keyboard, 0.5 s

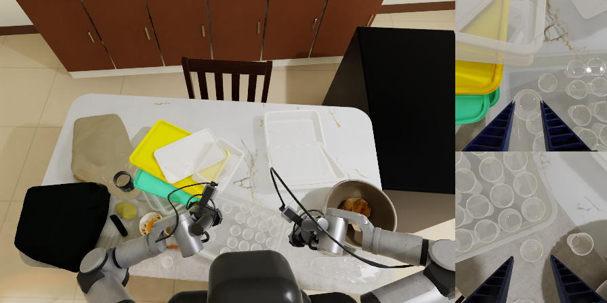R 224 1125 226, -26 94 23, 66 0 75, 52. L -76 1098 308, 23 82 53, 91 0 -41, 38. Camera 1215, -2 90 44, 100 2 0

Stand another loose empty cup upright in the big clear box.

R> f1 s1 L> d7 f19 e1 x3
